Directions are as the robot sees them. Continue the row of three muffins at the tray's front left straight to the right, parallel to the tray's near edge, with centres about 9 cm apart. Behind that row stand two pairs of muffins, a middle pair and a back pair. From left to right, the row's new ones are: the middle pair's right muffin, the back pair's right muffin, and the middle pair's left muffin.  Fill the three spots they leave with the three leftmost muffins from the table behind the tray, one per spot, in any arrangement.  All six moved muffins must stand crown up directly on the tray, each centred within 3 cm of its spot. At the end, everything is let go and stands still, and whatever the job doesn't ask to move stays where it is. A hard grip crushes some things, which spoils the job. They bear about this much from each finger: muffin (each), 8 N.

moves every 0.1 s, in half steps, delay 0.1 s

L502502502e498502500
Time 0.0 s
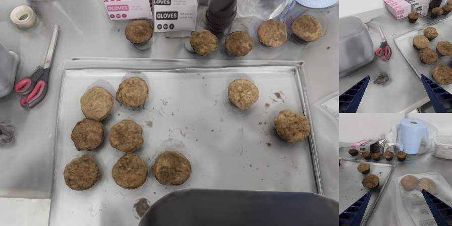C572 R612634275468529590595504532104e602583159 L407634283536559572590499456103e401593170

L508504503500502498500e496510504
L519508506501506494500e493520509
L529514511501510492500e488530515
L540518514501514490500e485540524
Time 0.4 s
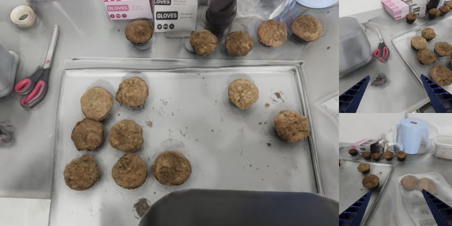C572 R612634275468529590595504532104e602583159 L410636284539558572589497454103e400596172

L550520518503518488500e481548530
L561520521503522488500e482554538
L571522522503526488500e481558546
L581520523503530488500e482560554
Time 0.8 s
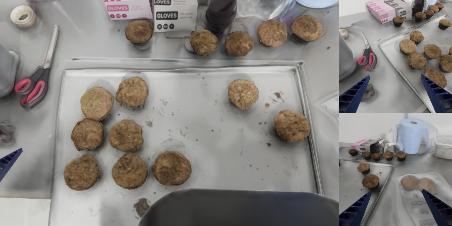C572 R612634275468529590595504532104e602583159 L421640287554553566581490442103e396606178

L589520520503534490500e483560562
L597516519505536491500e484558572
L603514517505540491500e487556580
L606510510504544496500e488550592
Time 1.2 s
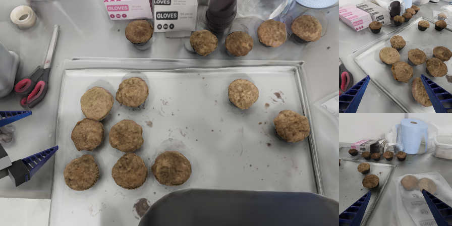C572 R612634275468529590595504532104e602583159 L440644291572547551563486424103e393618192

L605510506504546500500e491542600
L603508500504548504500e496534605
L598508495505550507500e500526609
L589506490507550511500e504516610
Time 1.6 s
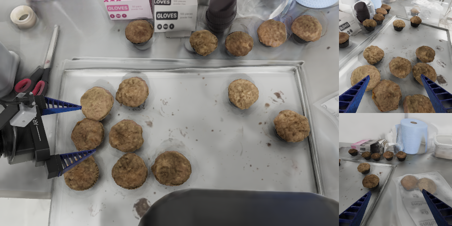C572 R612634275468529590595504532104e602583159 L461646291585547525534489407103e392626212

L579508485510550515500e510506608
L569512484510548519500e512494605
L555512486509546523500e516484603
L541514485511544527500e519476598
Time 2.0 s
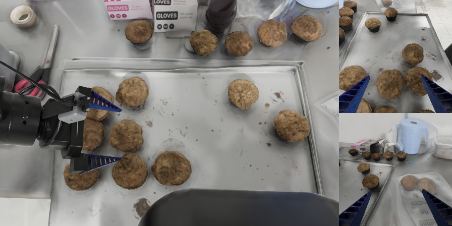C572 R612634275468529590595504532104e602583159 L477649288583556498501496400103e394627233

L529514491513542529500e521468592
L515514494511538529500e522462584
L504512500512534531500e523458576
L494510505514530533500e524456568
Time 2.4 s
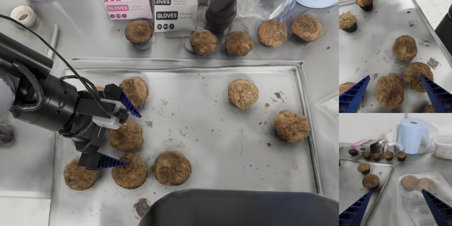C572 R612634275468529590595504532104e602583159 L482652286566573481472501404103e398621252

L489506509514526531500e523454558
L483504514513522529500e520454550
L480502516513520527500e519456542
L480498516511516525500e518460534
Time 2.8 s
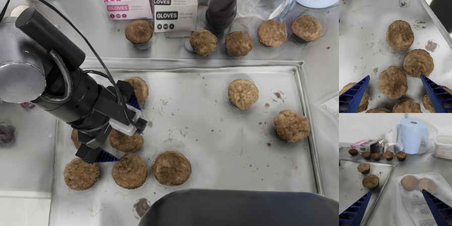C572 R612634275468529590595504532104e602583159 L479653288545587479455502411103e402612263

L480496516508512521500e515464526
L483496514508508517500e510472519
L485498512506506513500e508480513
L491498507503504508500e503488508
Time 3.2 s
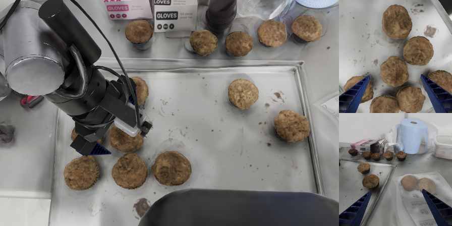C572 R612634275468529590595504532104e602583159 L476653290531593481447500415103e405606268

L496500504e500494502
hold
hold
hold
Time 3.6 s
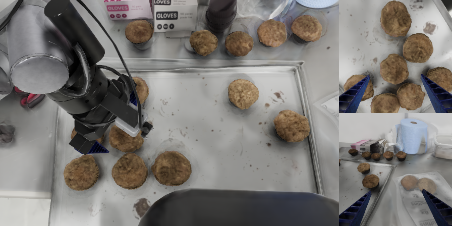C572 R612634275468529590595504532104e602583159 L475653291529594481446499416103e406604269

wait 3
L504510500500500500495
L508522499500500500495
L511528495500500500495e496494496
L511528495500500500495e494490499
L504516496500500500495
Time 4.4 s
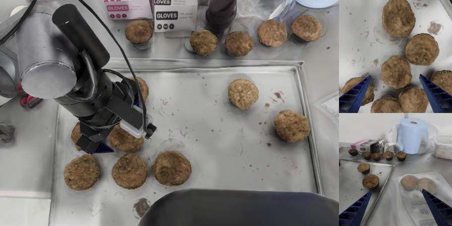C572 R612634275468529590595504532104e602583159 L477657291529594482447500415097e406605269

L502518496500502500495
L500526498500500500495
L502532496498500500495
L504530496498502500495e498500498
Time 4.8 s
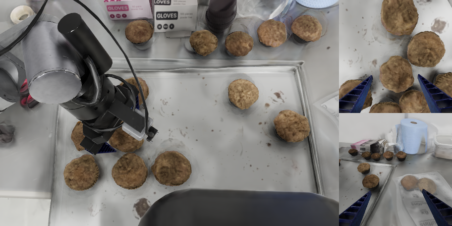C572 R612634275468529590595504532104e602583159 L477661291529594483447500415091e405605268

L502520496498500500495e496494498
L498520498500500500495
L502524498500500498495
L500520496498500500495
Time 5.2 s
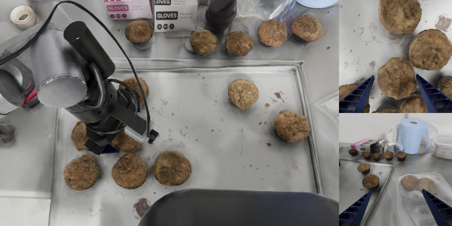C572 R612634275468529590595504532104e602583159 L477665291529594482447501415085e405605268

L502508496498500500495
L502502498500500500495
L502502498500500500495
L502502498498500500495
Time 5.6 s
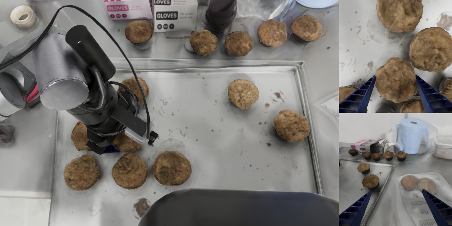C572 R612634275468529590595504532104e602583159 L477667291529594482447500415078e405606268

L502502498498500500495
L502500498500502500495
L502500498500502498495
L502500498500500498495
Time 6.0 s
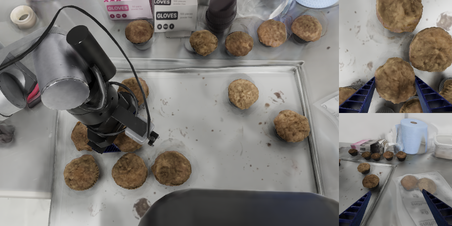C572 R612634275468529590595504532104e602583159 L477668291528594482446500416072e405606268

L500500500500500500495
L500500500500500500495
L500500500500500500495
L500500500500500500495
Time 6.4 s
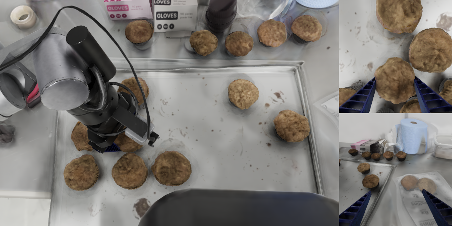C572 R612634275468529590595504532104e602583159 L477668291529594482446500416068e405606268

L500500500500500500509
L500488500
L500476500
L500468502
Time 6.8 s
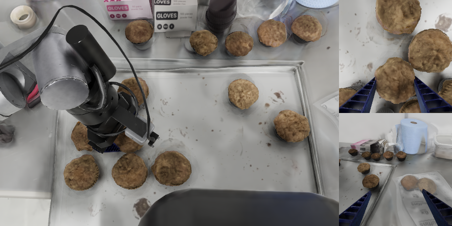C572 R612634275468529590595504532104e602583159 L477666291529594481446500416068e405606268

L498468502
L498468502
L500470502
L500470502
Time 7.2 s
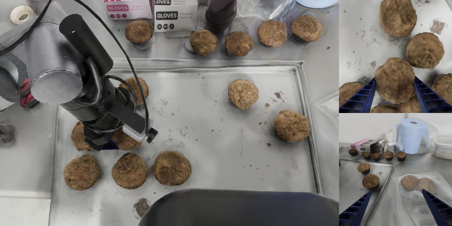C572 R612634275468529590595504532104e602583159 L477660291529594481446500416068e405603269

L500468502
L498468502e498470504
L498470502e498468502
L498470504
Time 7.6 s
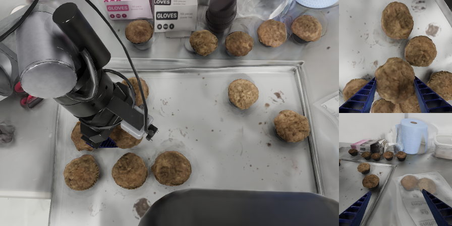C572 R612634275468529590595504532104e602583159 L477654290529594481446500416068e405599269

L500482502
L498494502
hold
hold
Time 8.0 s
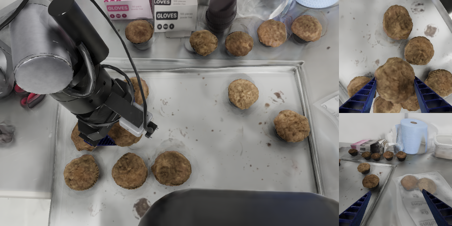C572 R612634275468529590595504532104e602583159 L477651291529594482446500416068e406597270

hold
L516498498500502498500e509500509
L562496493499506494500e536500530
L617492481497514492500e573496554
L651490465497522492500e604486567
L661494447500524496500e624472564
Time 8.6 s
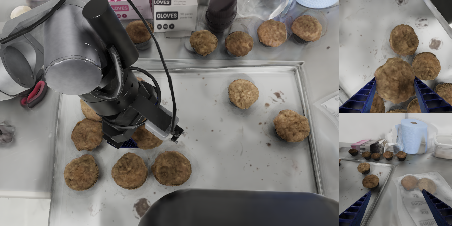C572 R612634275468529590595504532104e602583159 L493650288531592478441501419068e415596277

L647502433500524502500e633462553
L621508430503524508500e629458536
L586514442505518509500e607462520
L548512462505510507500e567474506
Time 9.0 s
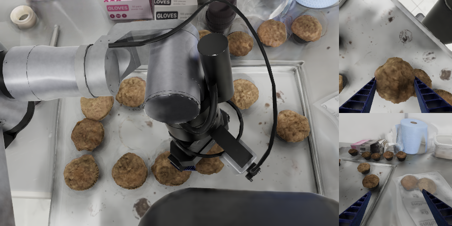C572 R612634275468529590595504532104e602583159 L521651275526593474429500430068e439590286

L517506486502504504500e526488501
L504500500
hold
hold
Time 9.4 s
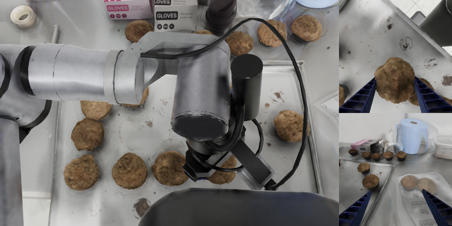C572 R612634275468529590595504532104e602583159 L525652272523594475427500432068e446587287

hold
L502512500
L502524500
L500520498
L500520498
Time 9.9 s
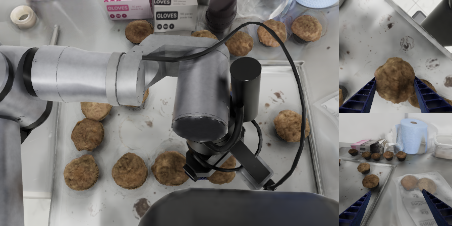C572 R612634275468529590595504532104e602583159 L526655272523594475427500432068e446588287

L502526500
L500532498
L500530498
L500530498
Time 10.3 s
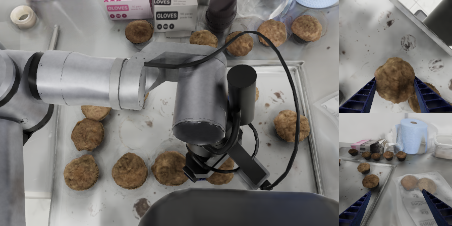C572 R612634275468529590595504532104e602583159 L526660272523594475427500432068e446591287

L500530498
L500528498
L500524498
L502518498
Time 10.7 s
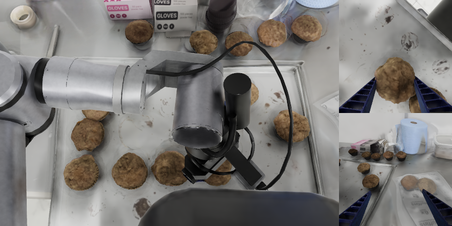C572 R612634275468529590595504532104e602583159 L526665272523594475427500432068e446593287

L502512500
L500506500500500500514
L500502500500500500511
L500502500500500500505
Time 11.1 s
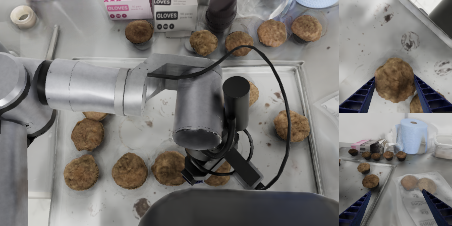C572 R612634275468529590595504532104e602583159 L526667272523594475427499432076e446595287

hold
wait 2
L500488500
L500476500
L502468502
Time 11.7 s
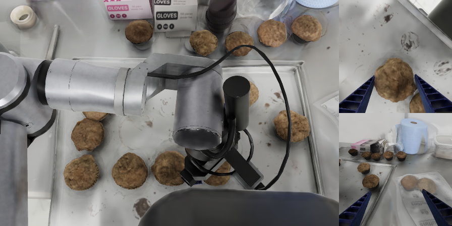C572 R612634275468529590595504532104e602583159 L526666271523594474426499432079e446594287

L500468502
L498480502
L498480502502500500510
L498474500500500500510
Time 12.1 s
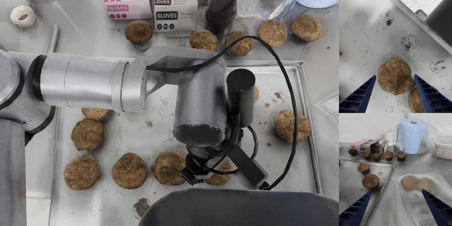C572 R612634275468529590595504532104e602583159 L526661271523594475426500432081e447591287

L500468502500500500506
L500470504
L500468502
L498480502
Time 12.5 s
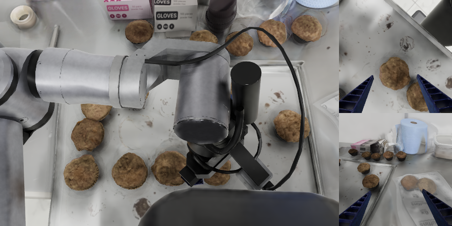C572 R612634275468529590595504532104e602583159 L526655271523594474426499433088e447589287

L498492502
hold
hold
L490492535500490498500e480508498
L451484620501468492500e433528492
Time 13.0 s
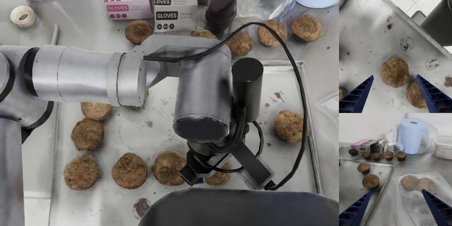C572 R612634275468529590595504532104e602583159 L526654271523594475426500433088e447588287

L381486707503444492500e383546477
L298502726500430498500e363552459
L266518673494434505500e376542450
L318520597495454507500e419524459
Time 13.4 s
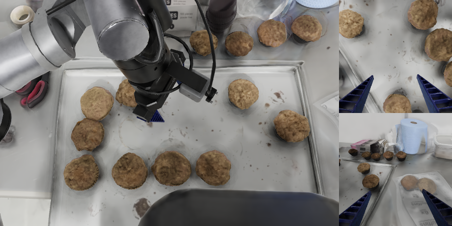C572 R612634275468529590595504532104e602583159 L496652310533594487457503410088e425596282

L421508533496480502500e468510482
L487500506
hold
hold
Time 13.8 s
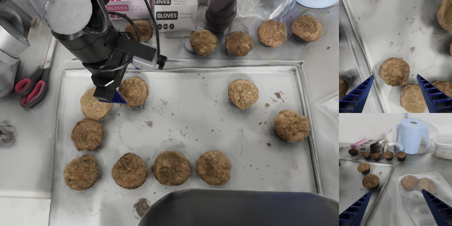C572 R612634275468529590595504532104e602583159 L479654318533594490471500404088e416599278

hold
L502512500
L502524504
L502528504
L500526502
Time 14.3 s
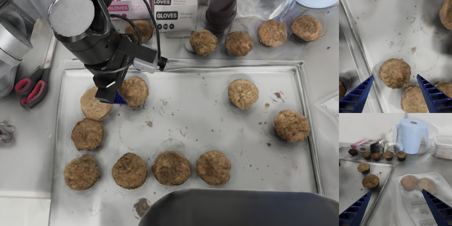C572 R612634275468529590595504532104e602583159 L480657318533594489470500405088e416600278

L500528502
L500532500
L500532500
L498520500
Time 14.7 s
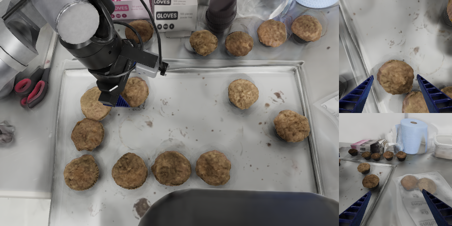C572 R612634275468529590595504532104e602583159 L480662319533594490470500404088e417602277

L500520500500500500495
L500524502502500500495
L498522500500500502495
L500510498500500502495
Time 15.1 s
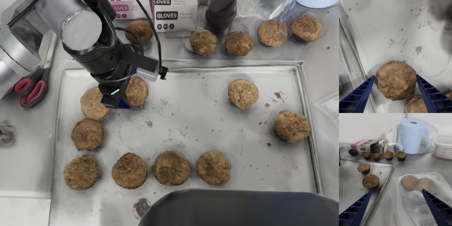C572 R612634275468529590595504532104e602583159 L480667319533594490470500404084e416604277

L500504500500500500495
L500502500500500500495
L498502500500500500495
L500500500500500500495
